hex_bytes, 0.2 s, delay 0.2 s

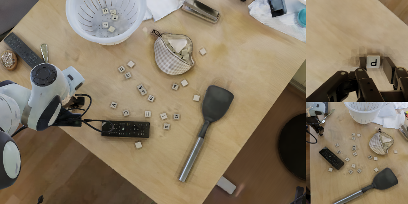R -292 1403 354, 0 100 0, -100 0 1, 32. Camera 1421, 0 97 26, 100 0 0

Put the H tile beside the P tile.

7FD7F37607FF80480AA36
